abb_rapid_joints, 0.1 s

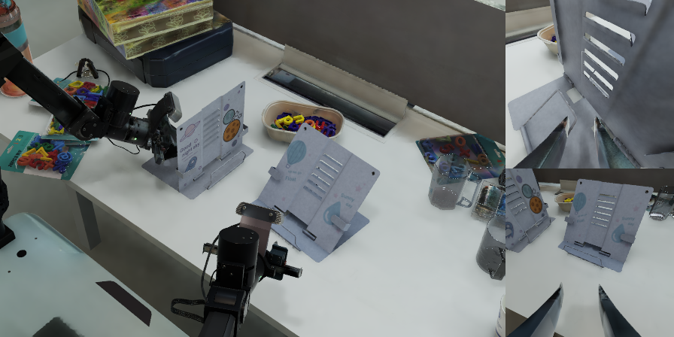R joints 29 33 16 -8 8 3, 249 -193 124, 85 30 -43, 33 -94 0, 39. L joints -12 99 39 30 22 13, 403 133 65, 68 -56 -47, -64 -77 1, 30. Camera -370 -648 1054, 57 44 -70, 62 -79 1
T_ROB_R: MoveAbsJ [28.5,32.6,15.9,-7.8,8.0,3.4], vmax, fine, tool0;
T_ROB_R: g_MoveTo 38.6;
T_ROB_L: MoveAbsJ [-12.0,99.0,39.5,29.7,22.5,13.3], vmax, fine, tool0;
T_ROB_L: g_MoveTo 29.8;

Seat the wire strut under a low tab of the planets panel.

T_ROB_R: g_MoveTo 40.0;
T_ROB_L: MoveAbsJ [-11.5,98.6,39.6,28.8,23.3,13.6], vmax, fine, tool0;
T_ROB_L: g_MoveTo 30.3;
